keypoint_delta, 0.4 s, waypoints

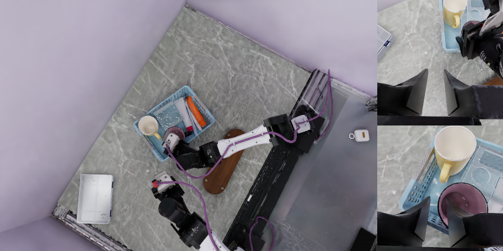R -77 1138 111, -78 47 42, 48 1 88, 32. L -82 1028 -36, -45 57 69, 84 0 55, 33. Camera 1233, 1 99 17, 100 -1 0

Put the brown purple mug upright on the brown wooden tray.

R501501499497500497502500505 L501500500495500499503499504
